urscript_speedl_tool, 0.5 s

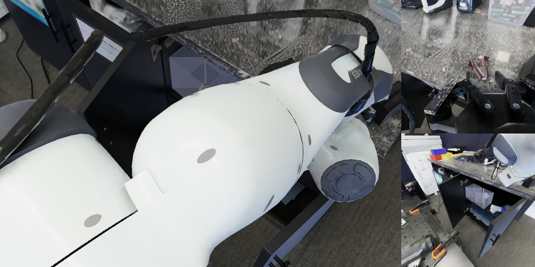R 260 703 461, 21 58 78, 97 0 -26, 52. Camera 733, 0 88 47, 100 0 0

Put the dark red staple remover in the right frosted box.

speedl(in_tool([-0.003, 0.001, 0.019, 0.00, 0.00, 0.00]), a=5)
rq_move(97)
